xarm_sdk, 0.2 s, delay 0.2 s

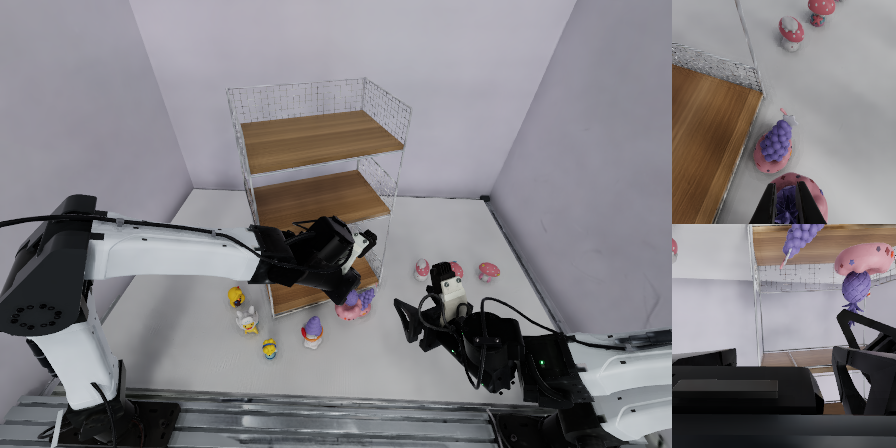R 185 -141 183, 86 45 -26, -45 89 6, 77. L 239 -22 157, 42 -54 -73, -76 -64 3, 13. Camera -162 16 672, 75 0 -66, 3 -100 2
right.set_servo_cartesian([185.0, -140.7, 182.8, 167.0, 74.6, -166.0])
right.set_gripper_position(665)
left.set_servo_cartesian([238.8, -22.3, 157.1, 177.8, -43.1, -48.4])
left.set_gripper_position(112)

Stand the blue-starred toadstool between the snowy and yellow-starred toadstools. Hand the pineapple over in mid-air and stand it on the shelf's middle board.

right.set_servo_cartesian([134.9, -99.1, 238.6, 156.0, 85.3, -165.9])
right.set_gripper_position(673)
left.set_servo_cartesian([208.1, -4.3, 242.0, 178.2, -44.3, -68.1])
left.set_gripper_position(0)
